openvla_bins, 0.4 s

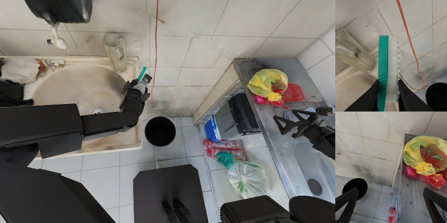R 505 16 564, -30 -59 75, 95 -26 18, 99. L -129 -131 592, 0 -69 72, 79 44 43, 23. Camera 623, 12 -41 -90

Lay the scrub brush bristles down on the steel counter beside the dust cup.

50 92 132 121 115 86 204 159 139 123 169 118 199 27
